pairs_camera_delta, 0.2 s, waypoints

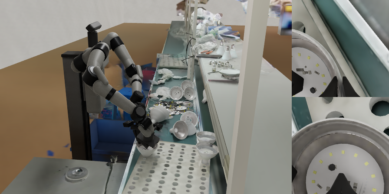R 7 265 1571, -6 65 75, 82 47 -34, 0. L -36 243 1602, -9 99 -12, -68 3 73, 5. Camera 879, 0 -94 -34

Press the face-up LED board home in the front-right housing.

R: position x=-3 y=+4 z=+1 rotation rx=-0.4 ry=+0.2 rz=+0.3 | L: position x=+0 y=+0 z=+0 grip=-5
